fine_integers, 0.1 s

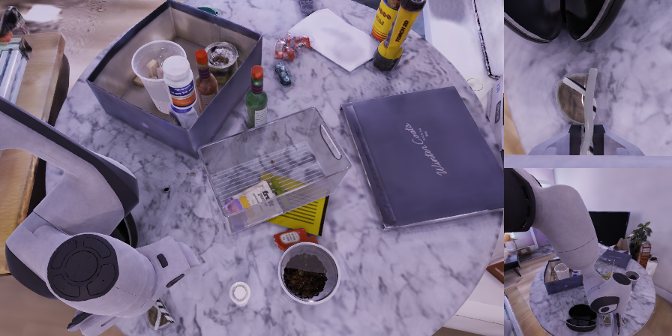R 415 -348 26, -1 2 -100, 86 50 0, 11. Camera 593 -433 670, 3 45 -89, 100 -7 0
41549,-34792,2586,-15531,-27079,-133,1094

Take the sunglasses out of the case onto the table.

41631,-35455,1758,-15252,-27427,-7,855
